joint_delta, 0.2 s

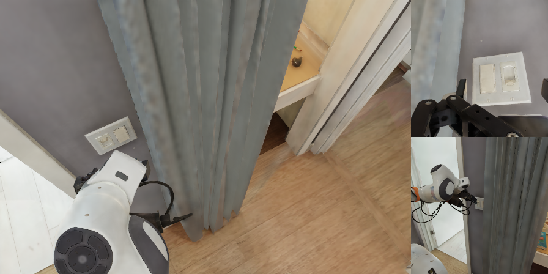R joints 0 -48 15 -152 -4 146 23, 452 95 1234, 68 -7 -73, 10 100 0, 88. Camera 138 -7 1857, 44 -17 -88, -35 -94 0

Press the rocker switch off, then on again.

R499506500501500503500496
